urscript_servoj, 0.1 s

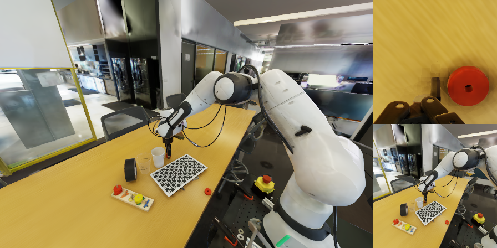R joints -8 48 8 -93 -9 140 -53, 683 -11 16, -1 0 -100, -84 54 1, 54. Camera 108 450 609, 60 -67 -43, -74 -68 3
servoj([-0.1449, 0.8310, 0.1404, -1.6194, -0.1623, 2.4439, -0.9319])
rq_move(91)

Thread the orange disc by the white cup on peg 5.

servoj([-0.1396, 0.8331, 0.1354, -1.6183, -0.1672, 2.4551, -0.9248])
